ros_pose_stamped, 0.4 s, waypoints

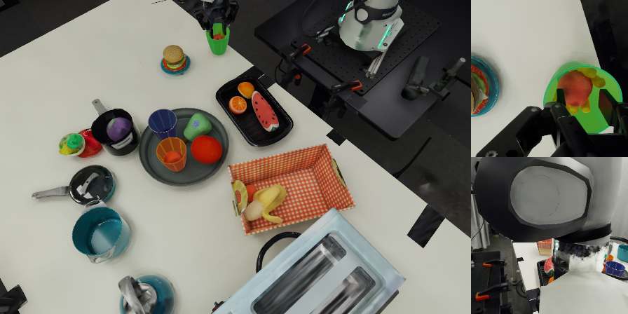R 327 -324 77, 1 0 -100, -93 36 -1, 41. Camera 849 324 811, -31 -34 -89, -73 68 0
pose: {position: {x: 0.3269, y: -0.3242, z: 0.0771}, orientation: {x: -0.564, y: 0.826, z: -0.001, w: 0.003}}
gripper: {position: 0.0409}

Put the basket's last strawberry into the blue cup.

pose: {position: {x: 0.3306, y: -0.3050, z: 0.1967}, orientation: {x: -0.569, y: 0.823, z: -0.005, w: 0.003}}
gripper: {position: 0.0462}
